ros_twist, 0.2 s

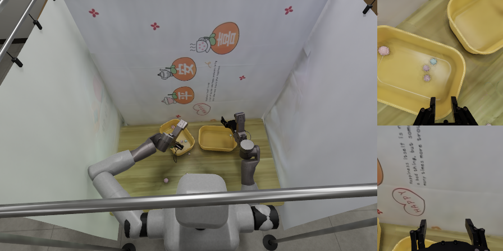R 573 -222 250, 95 17 -28, 17 -99 -3, 70. L 478 77 116, 35 -30 -89, -63 -77 1, 27. Camera -115 32 1295, 53 -1 -85, -5 -100 -2

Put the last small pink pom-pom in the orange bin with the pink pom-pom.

right_twist: {linear: {x: 0.000, y: 0.000, z: 0.000}, angular: {x: 0.00, y: 0.00, z: 0.00}}
right_gripper: {position: 0.070}
left_twist: {linear: {x: -0.006, y: -0.005, z: 0.008}, angular: {x: -0.01, y: -0.01, z: -0.01}}
left_gripper: {position: 0.028}
